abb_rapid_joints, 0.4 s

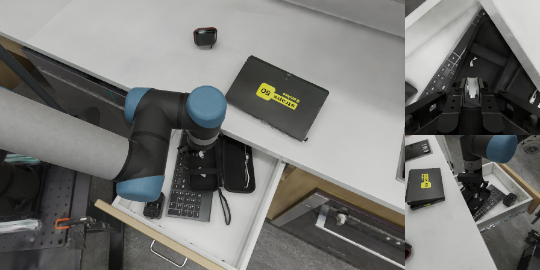R joints -191 -68 111 -128 -84 -124, 546 61 -41, -6 12 -99, 92 39 -1, 16. Camera 531 -243 653, 4 45 -89, 100 -8 0
MoveAbsJ [-190.5,-68.3,110.9,-128.1,-84.0,-123.7], vmax, fine, tool0;
g_MoveTo 16.0;

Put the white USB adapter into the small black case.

MoveAbsJ [-191.2,-72.2,109.0,-122.8,-84.1,-124.2], vmax, fine, tool0;
g_MoveTo 3.1;
